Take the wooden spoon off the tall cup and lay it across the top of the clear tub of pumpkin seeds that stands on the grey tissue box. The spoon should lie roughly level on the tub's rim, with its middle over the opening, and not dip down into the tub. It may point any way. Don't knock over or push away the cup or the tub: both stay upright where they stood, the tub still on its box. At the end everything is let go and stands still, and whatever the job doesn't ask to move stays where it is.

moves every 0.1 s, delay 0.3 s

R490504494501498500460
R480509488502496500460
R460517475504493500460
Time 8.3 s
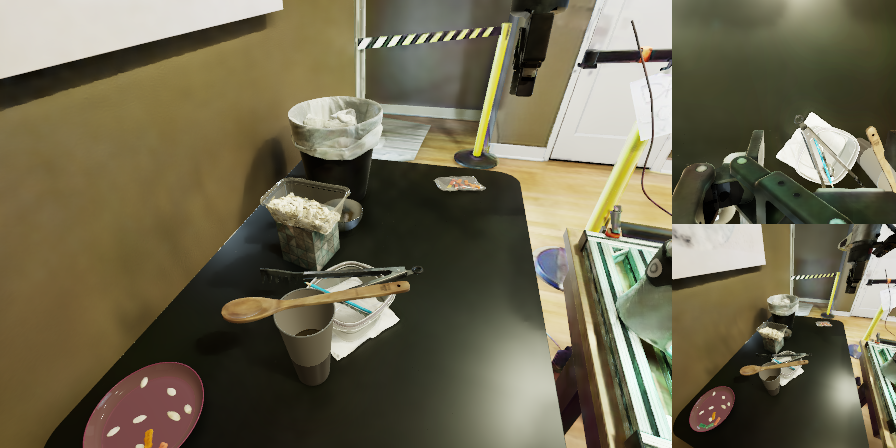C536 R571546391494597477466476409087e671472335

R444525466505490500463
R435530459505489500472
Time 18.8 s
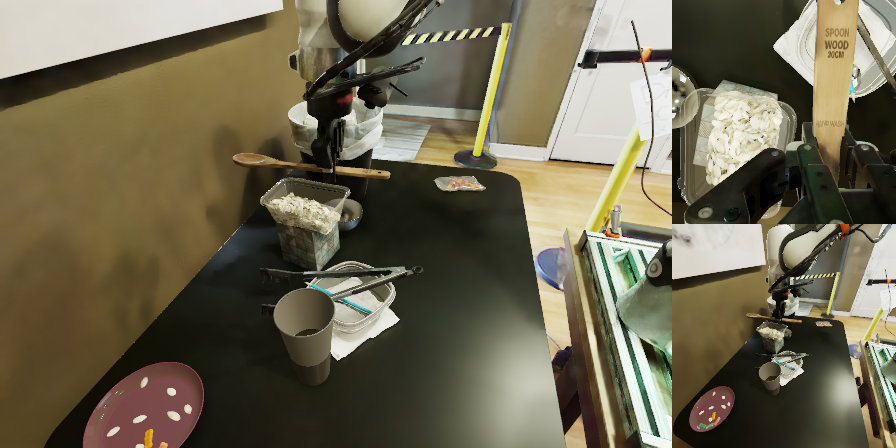C536 R493579400497600500469499405019e600472358

R487510519500506496490
R490507509500504496490
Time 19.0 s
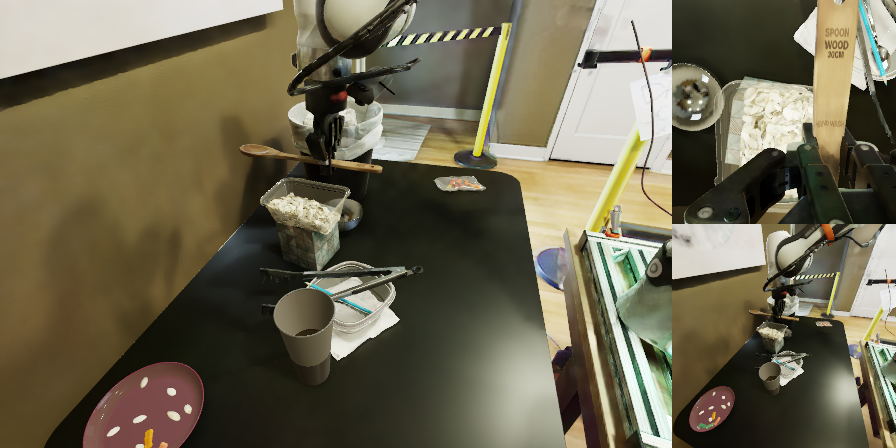C536 R491582410497600500462499408019e595475362

R492505504500503497490
R494504503500503497490
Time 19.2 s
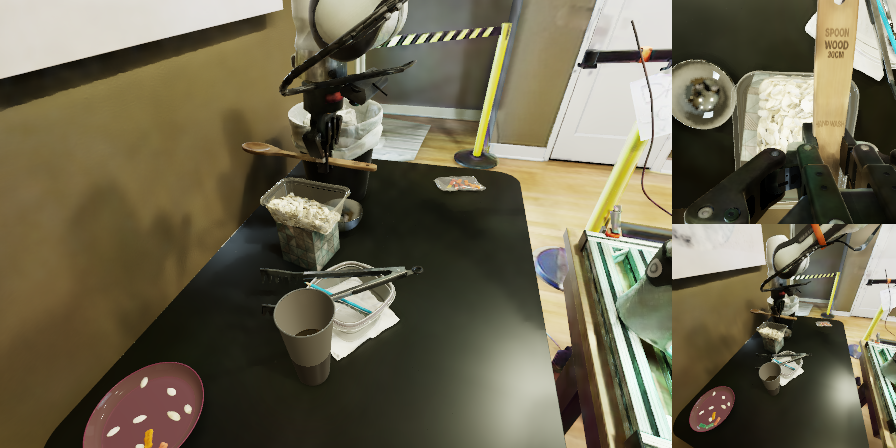C536 R490583412497600500461499408019e594476363

R496504502500503497490
R496504502500503497490
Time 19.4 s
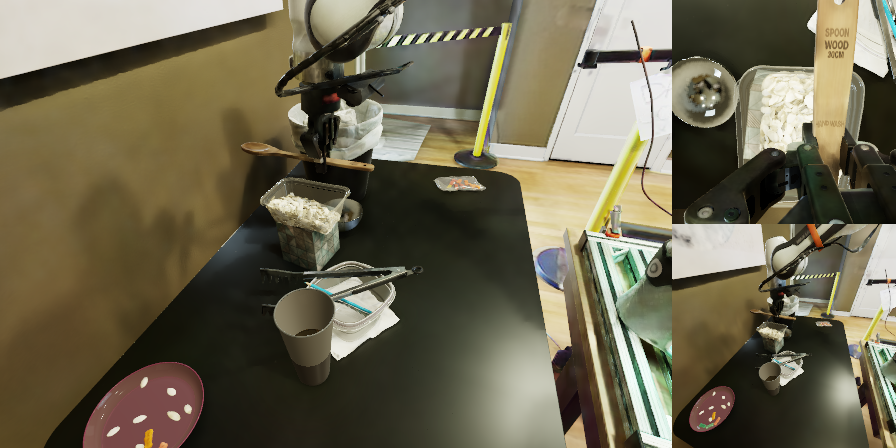C536 R489583413497600500461499408019e593477363

R496504503501503497490
R496503503501502498490
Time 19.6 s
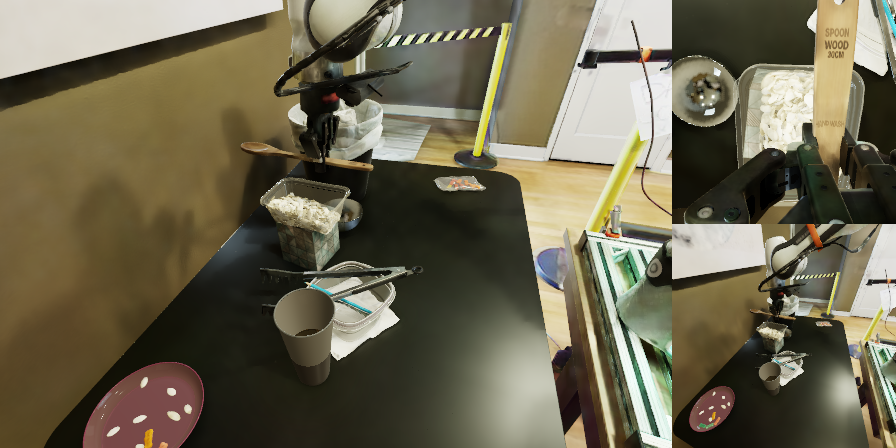C536 R489583413498600499460499408019e592477363

R497502502
hold
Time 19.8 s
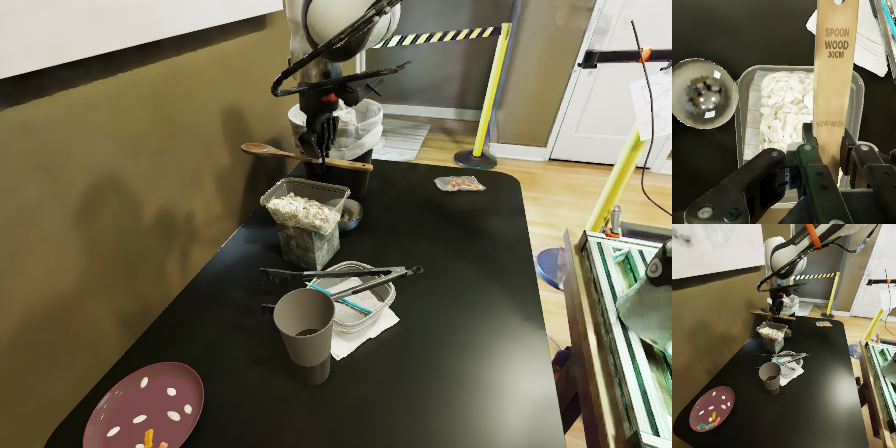C536 R488583413499600499459499409019e591478363

hold
R502498501
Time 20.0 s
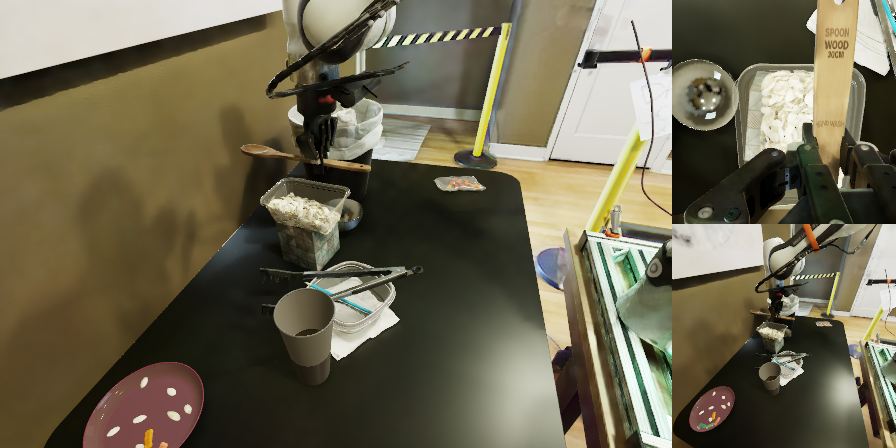C536 R487584413500600499458499409019e590479364

R503498501
R503499500
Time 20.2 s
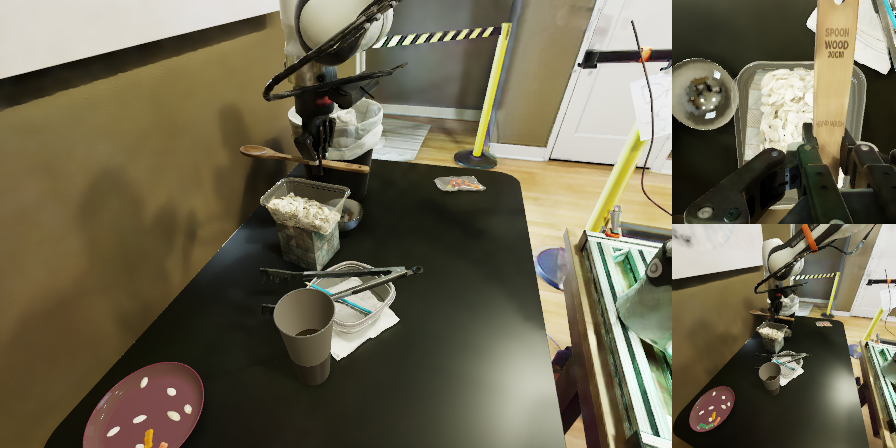C536 R487584413500600500458500409019e590479364

R503499500
R503499499
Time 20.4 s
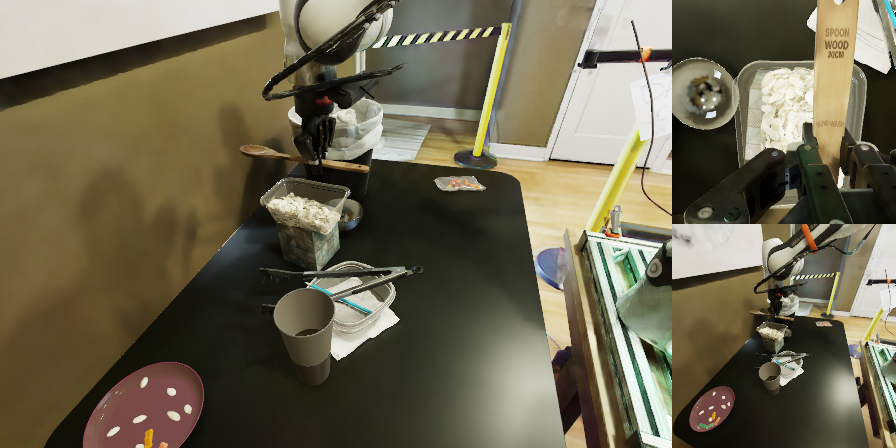C536 R487584414500600500458500409019e590479364

R503499499
R503499499
R502499499
R503510501
R503521503
R503536505
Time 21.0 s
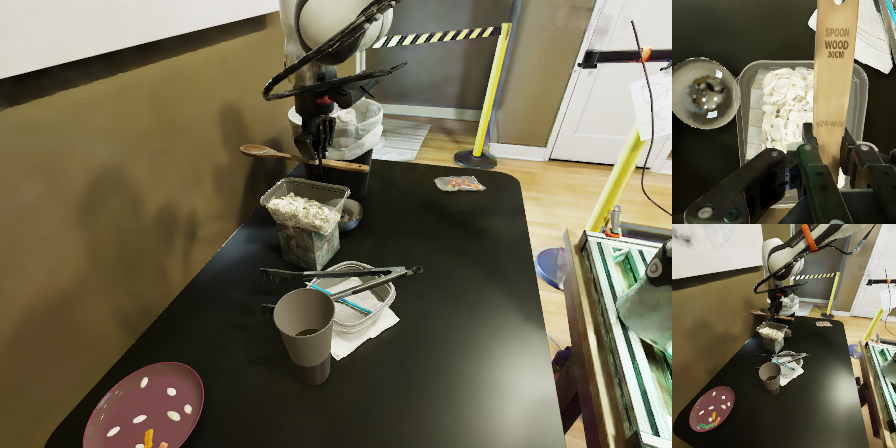C536 R487584414500600500458500409019e590479364

R500547508
R498551508
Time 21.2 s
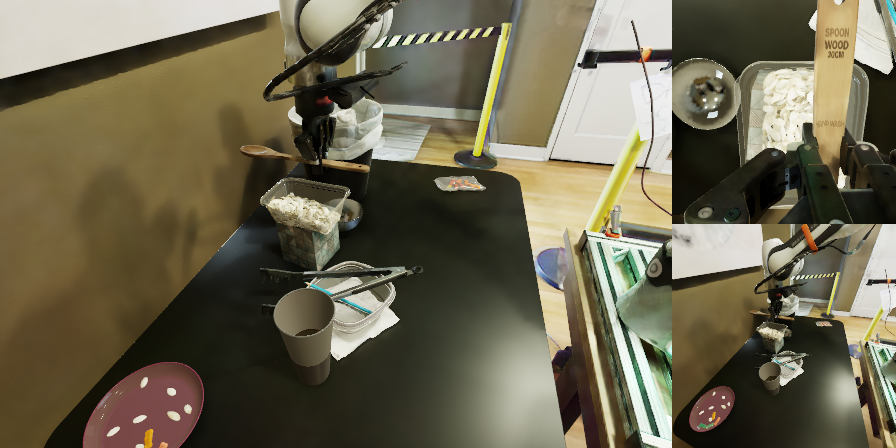C536 R488586413501600500458500409019e589479364

R497550508
R496539506
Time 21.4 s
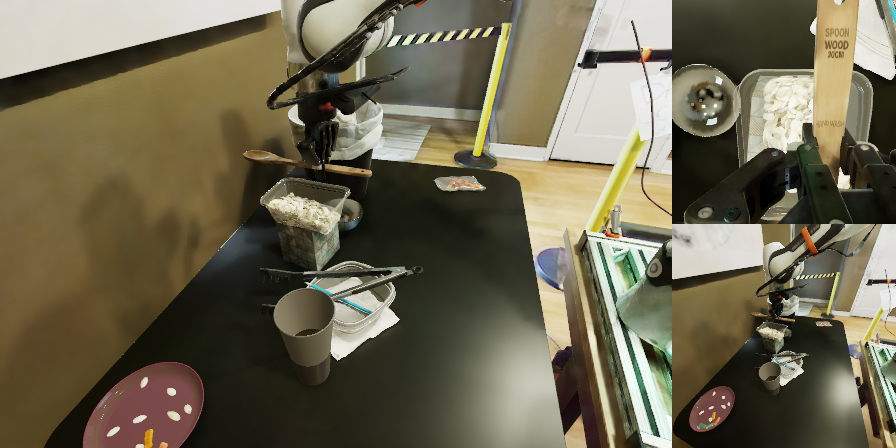C536 R489592414502600500458501409019e588481364

R495529505
R494519504
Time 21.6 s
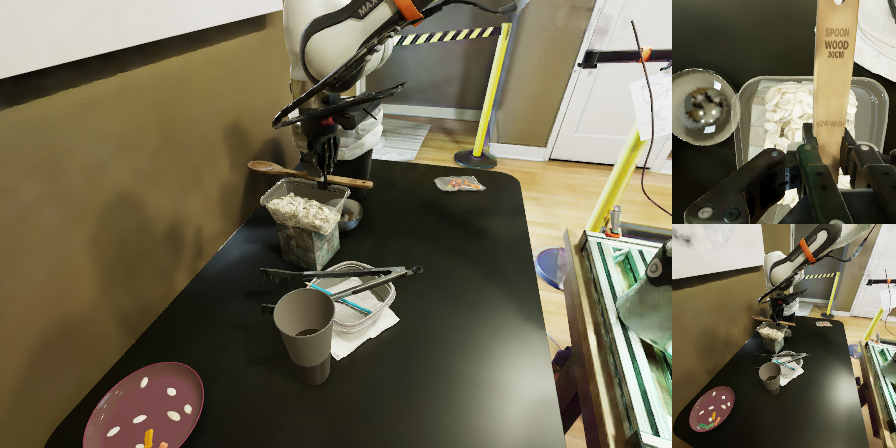C536 R489597414502600500457501409019e586482365

R494513504
R495509504
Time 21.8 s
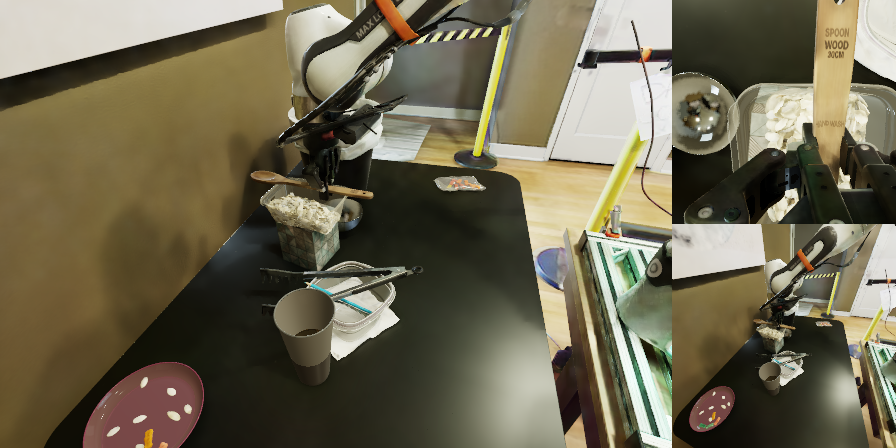C536 R490602414503600500457501410019e584484365

R495507503
R495507503
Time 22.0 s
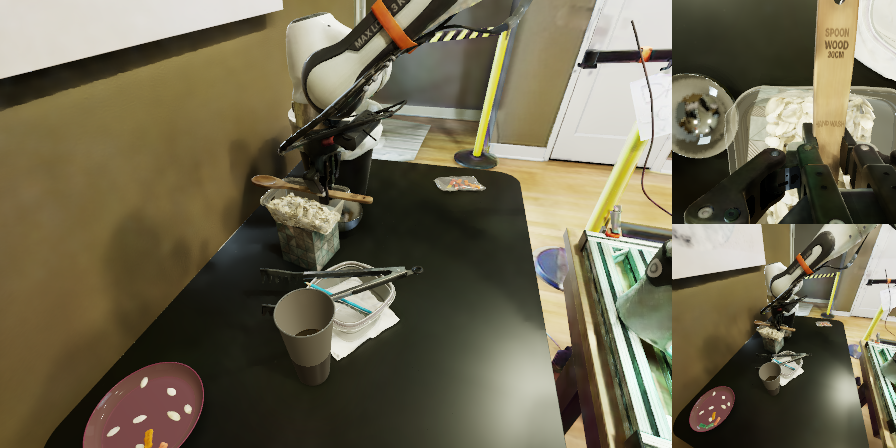C536 R489604415502600501458502409019e584484366

R495506503
R495506503
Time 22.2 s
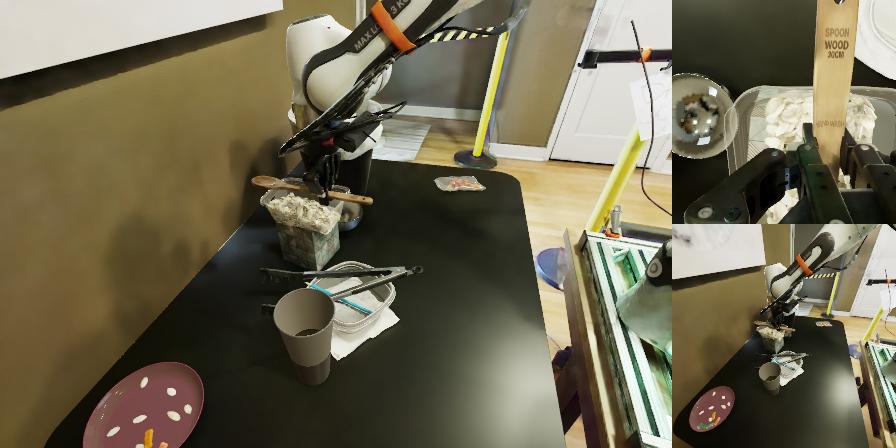C536 R489604415502600501457502409019e584485366

R495507503
R496506502
R497505500
R498503499
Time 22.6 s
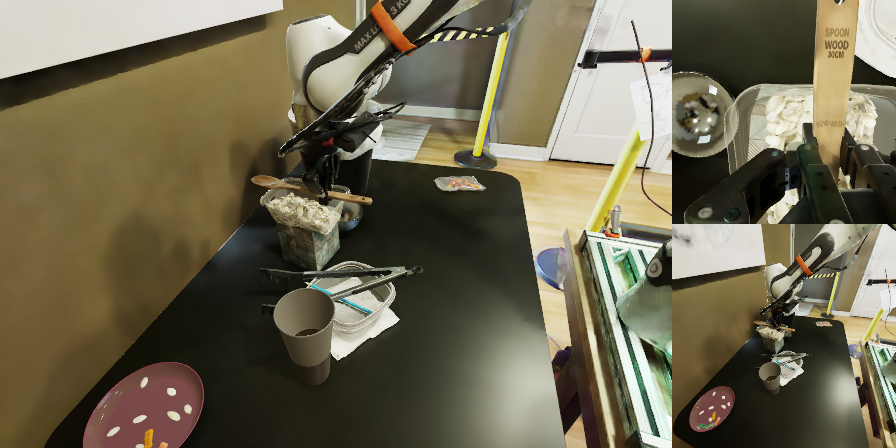C536 R489604415502600501457502410019e583485366

R498500498
R499499497
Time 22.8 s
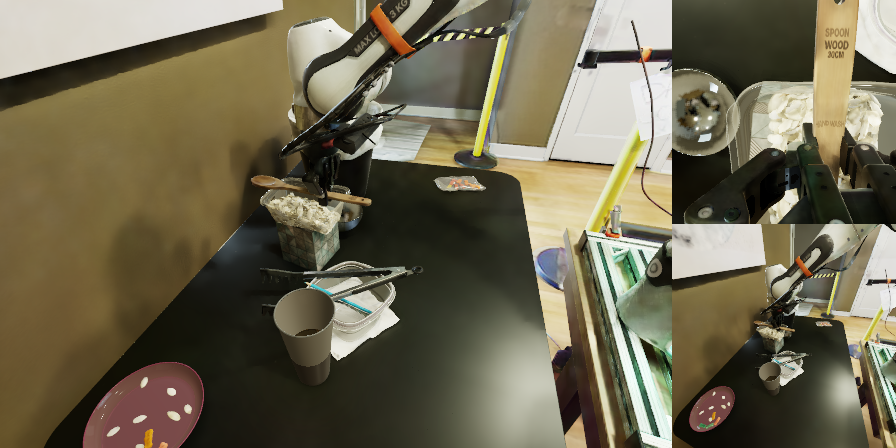C536 R489605416501600501458501409019e583485366

R499499498
R500499498
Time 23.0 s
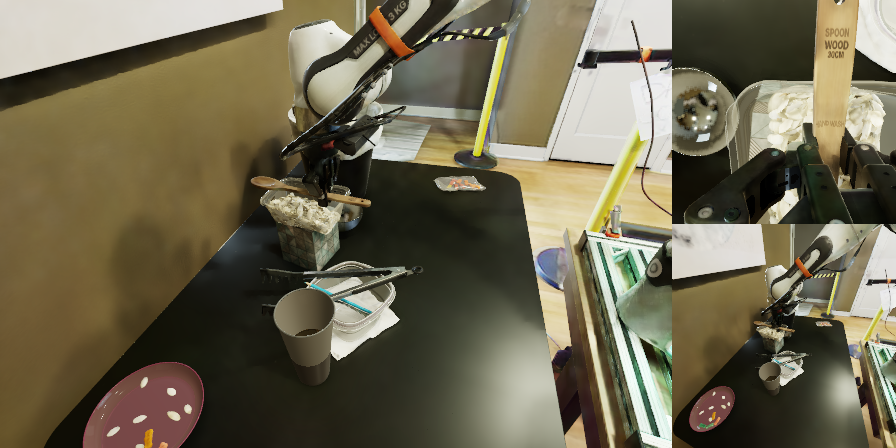C536 R488606416500600501458501409019e583485367

hold
hold
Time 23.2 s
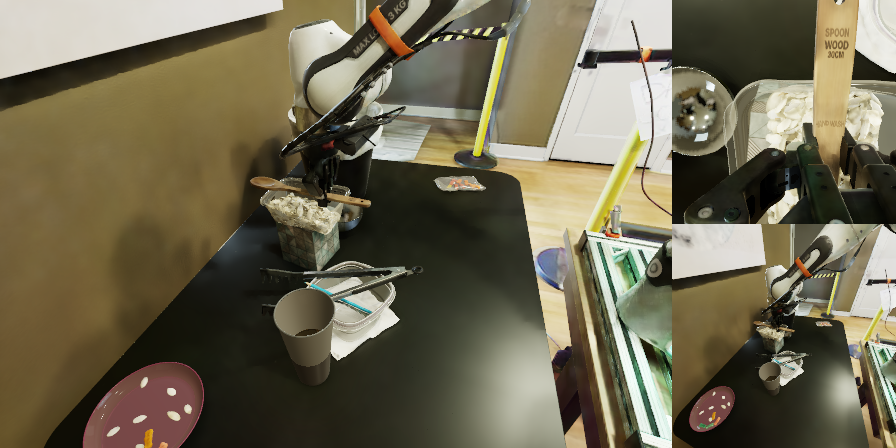C536 R488606416500600500458500409019e583485367

R500499500500500500526
R500499500500500500526
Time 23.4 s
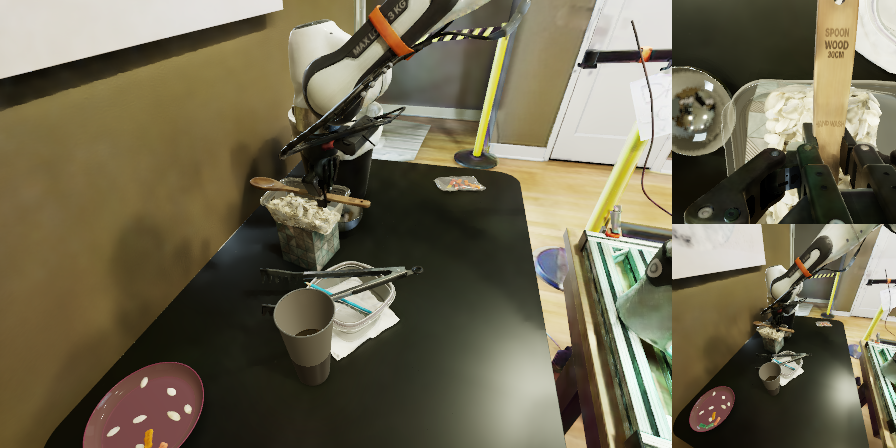C536 R488606416500600500458500409019e583485367

R500499500500500500526
R501499500500500500517
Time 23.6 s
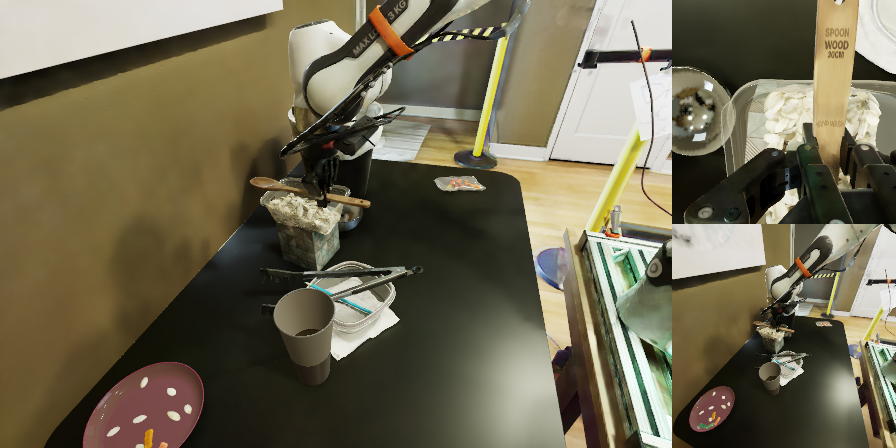C536 R488606415500600500458500409019e583485367

R501499500500500500508
hold
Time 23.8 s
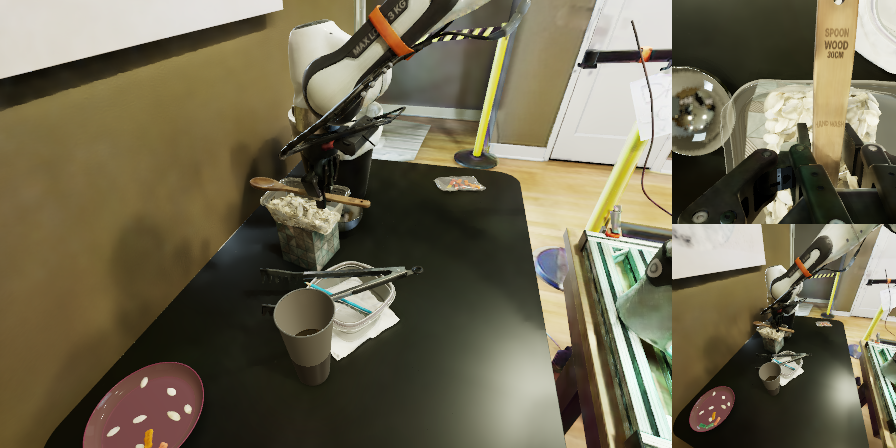C536 R488606415500600500458500409037e583485367

hold
hold
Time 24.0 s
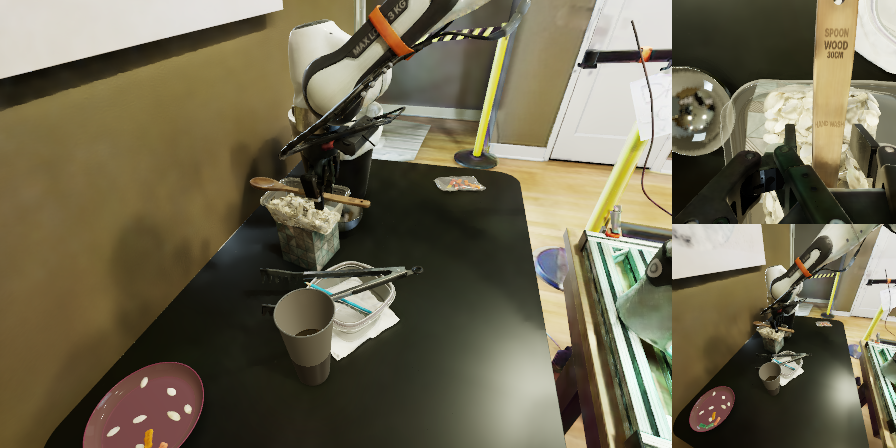C536 R488606415500600500458500409045e583485367

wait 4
R501485500
R501472500
R501446500
R503425499
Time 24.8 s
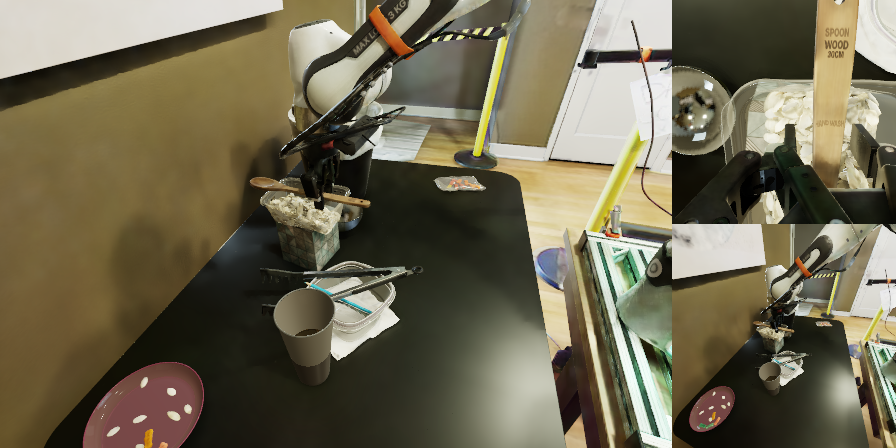C536 R488605416500600500458500409045e583485366

R503425500
R503433501
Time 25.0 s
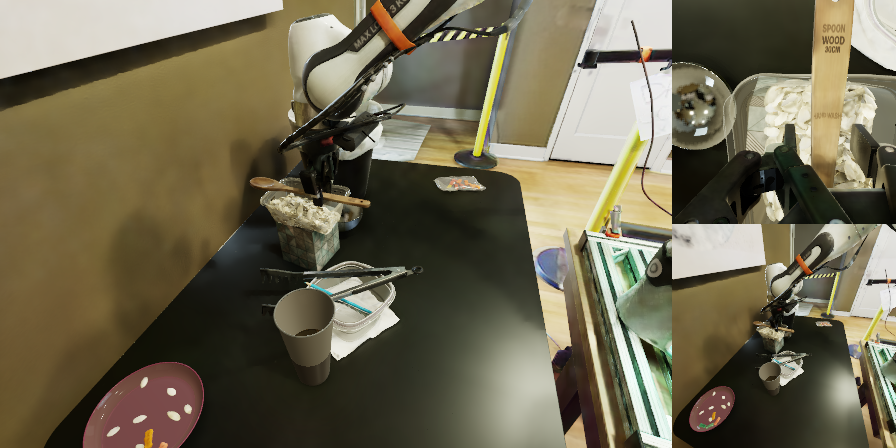C536 R487600415499600500458500409045e585483366

R504460503
R504483504501500497500
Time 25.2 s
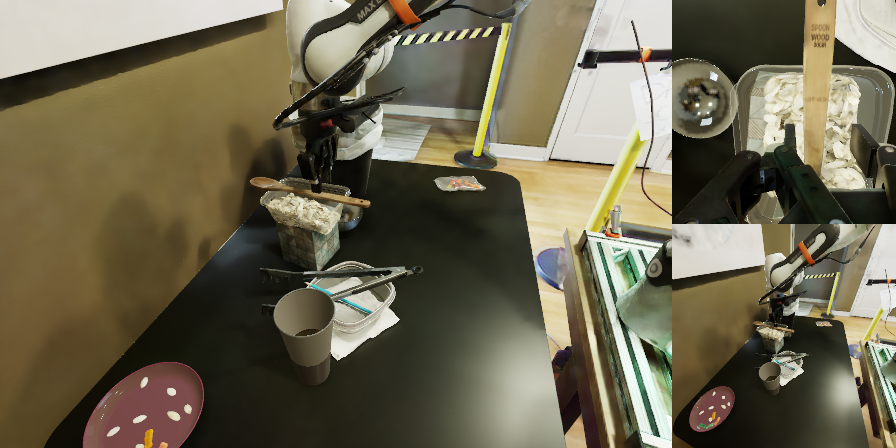C536 R487588415498600499458498409045e589480365

R503499505501500496500
R502505506501500496500
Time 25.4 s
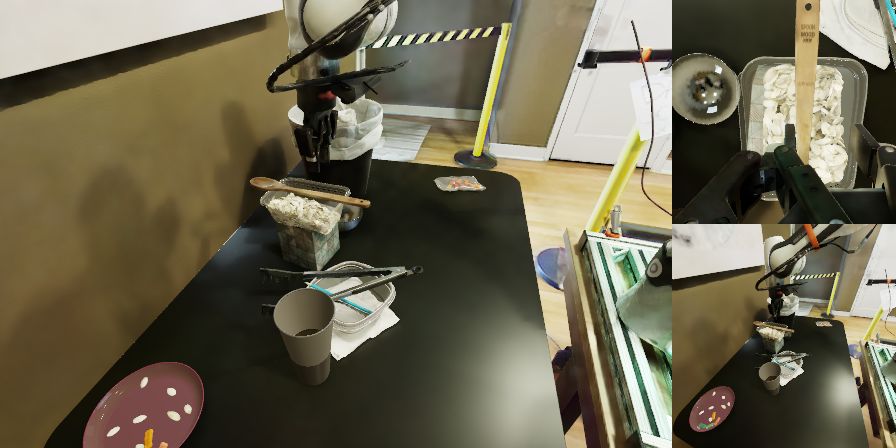C536 R487578414497600499458498409045e592477363

R501505506502500496500
R500505507502500497500
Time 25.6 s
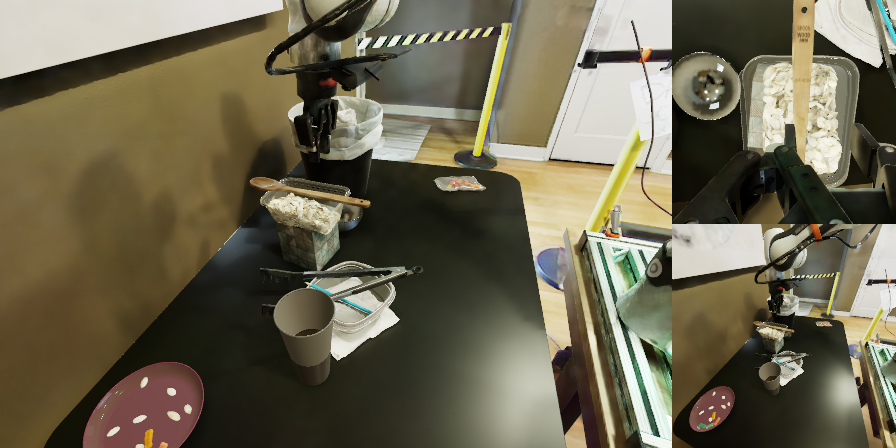C536 R488577414497600499458498409045e593477363

R499504507502500497500
R498502506
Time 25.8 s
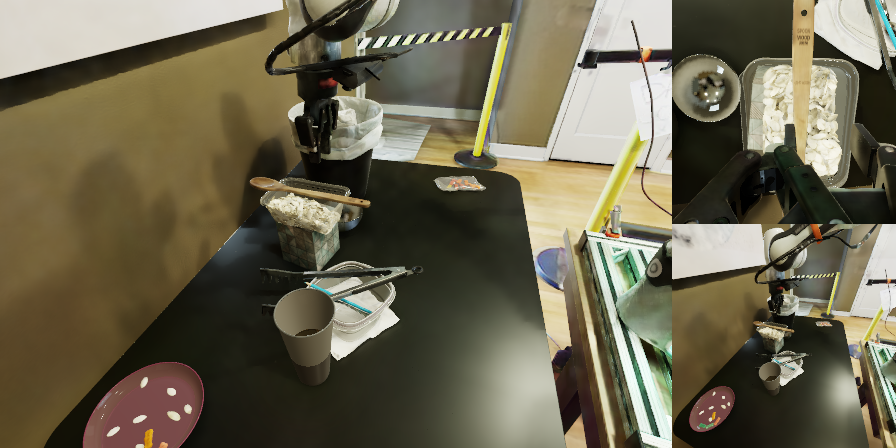C536 R488577414498600498459498409045e593477363

R498500504
R498499502
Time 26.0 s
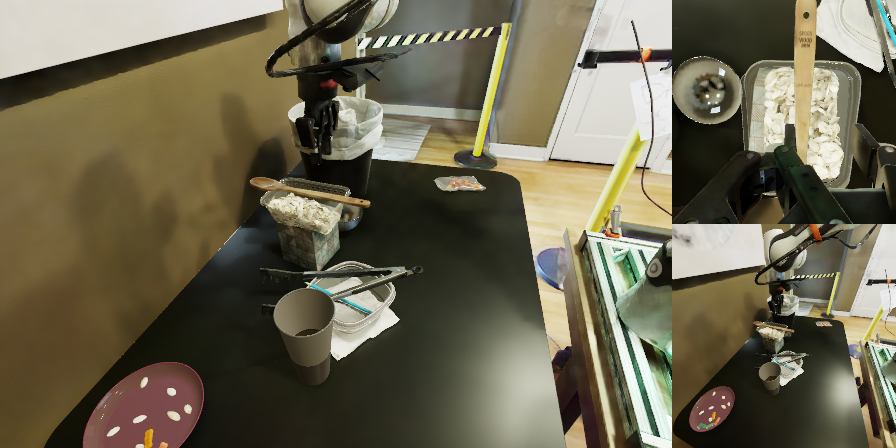C536 R489578415499600499459499409045e592477363

hold
hold
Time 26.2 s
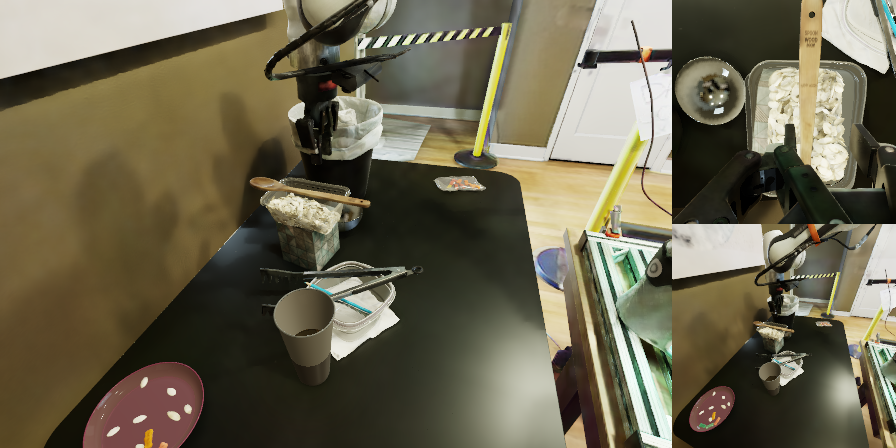C536 R488578416500600499459500409045e592478364

hold
hold
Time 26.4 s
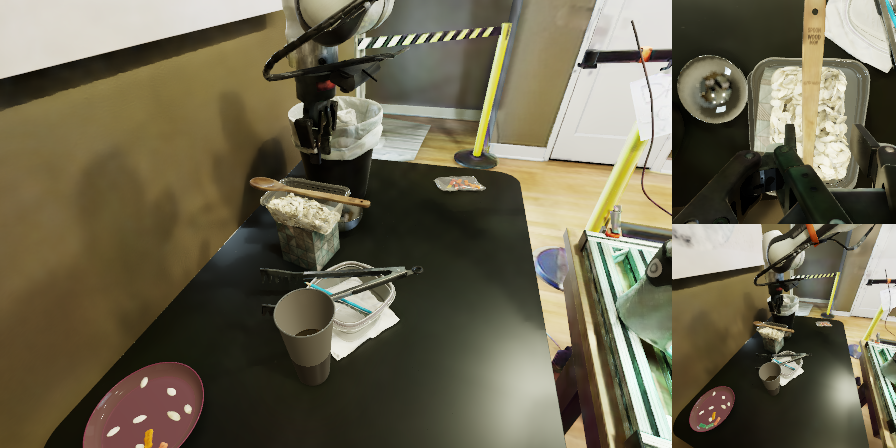C536 R488578416500600500459500409045e591478364

hold
hold
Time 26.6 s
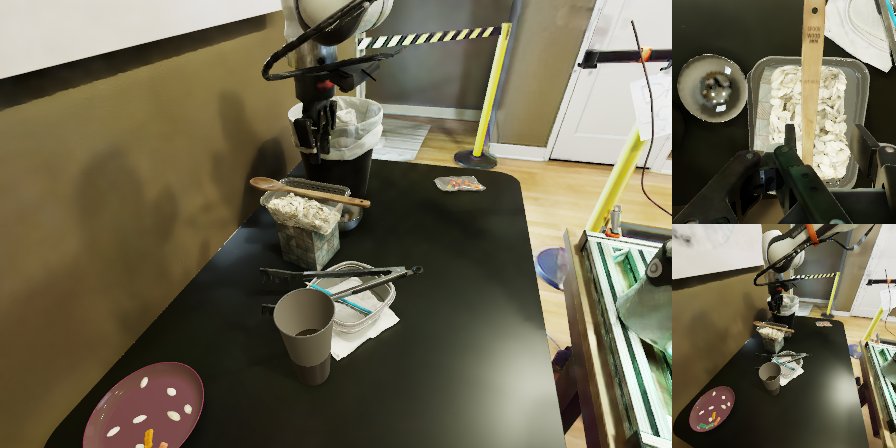C536 R488578416500600500459500409045e591478364

hold
hold
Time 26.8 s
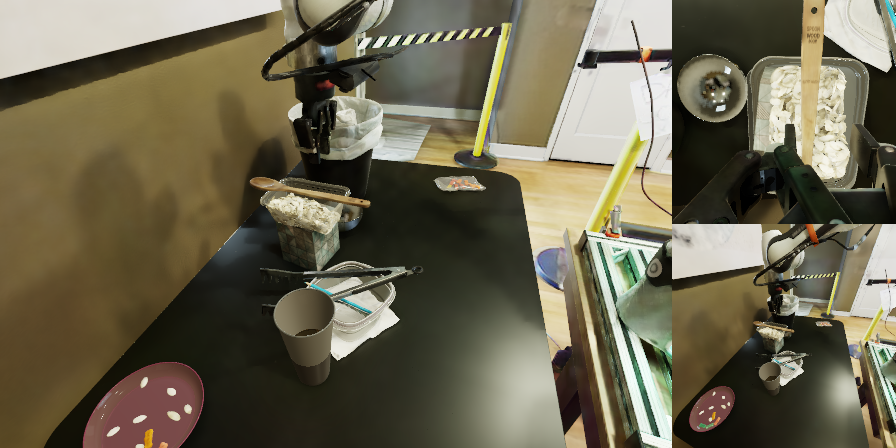C536 R488578416500600500459500409045e591478364

hold
hold
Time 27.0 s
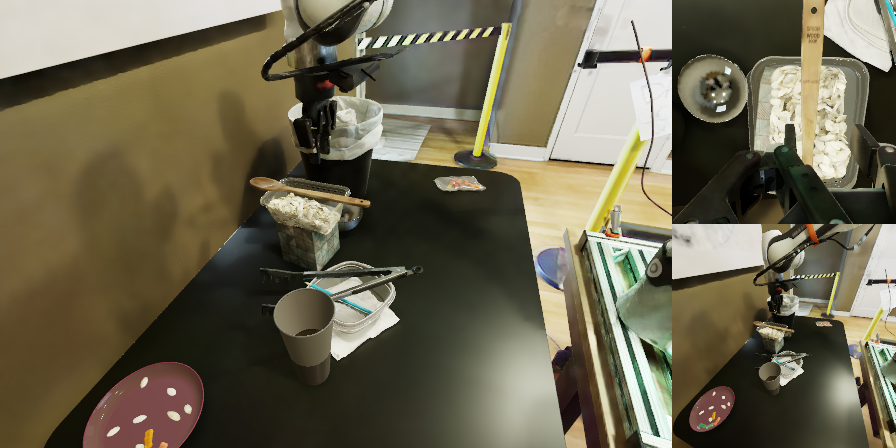C536 R488578416500600500459500409045e591478364

hold
hold
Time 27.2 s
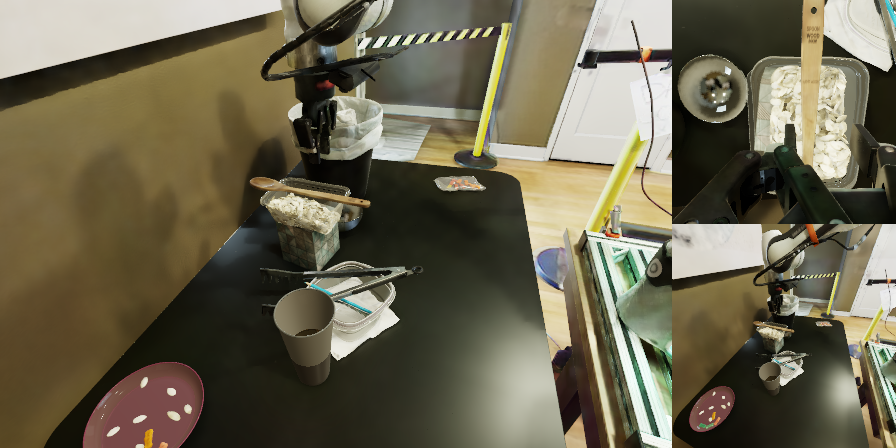C536 R488578416500600500458500409045e591478364

hold
hold
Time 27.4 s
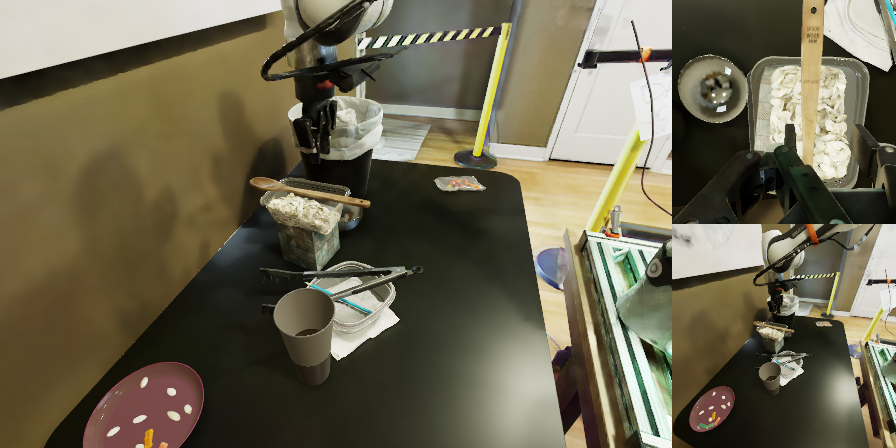C536 R488578416500600500458500409045e591478364

hold
hold
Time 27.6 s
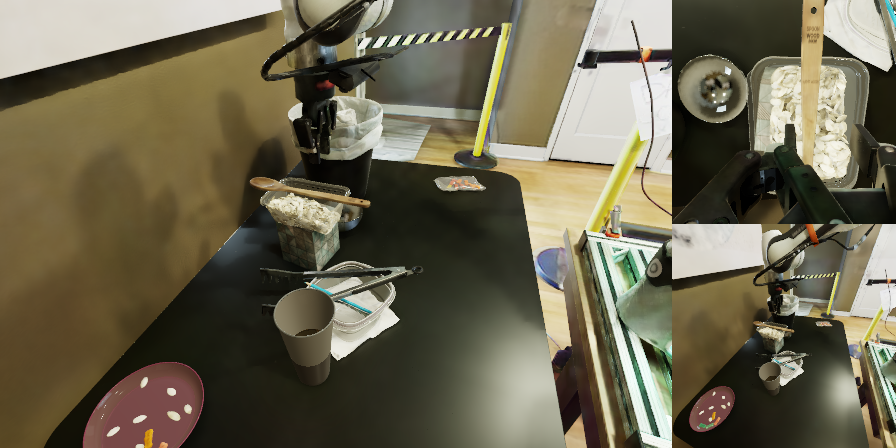C536 R488578416500600500458500409045e591478364

hold
hold
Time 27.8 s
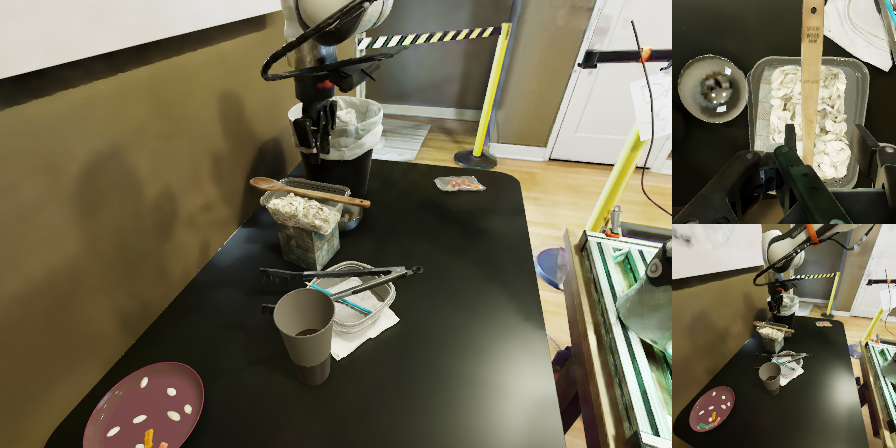C536 R488578416500600500458500409045e591478364

hold
hold
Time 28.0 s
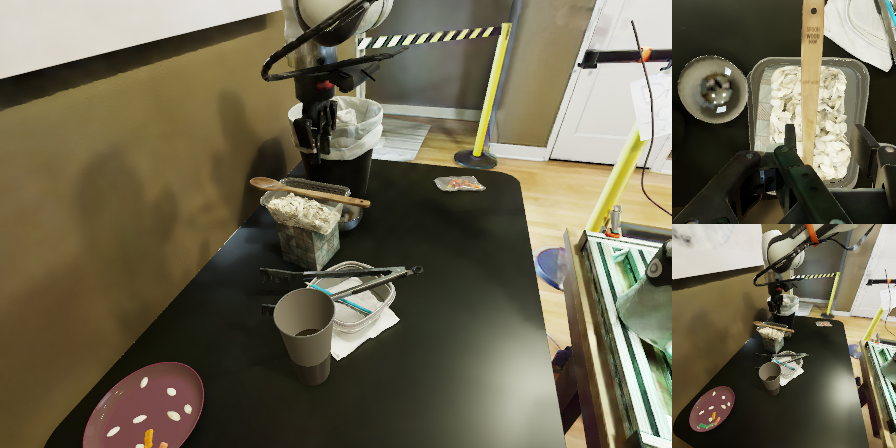C536 R488578416501600500458500409045e591478364

done
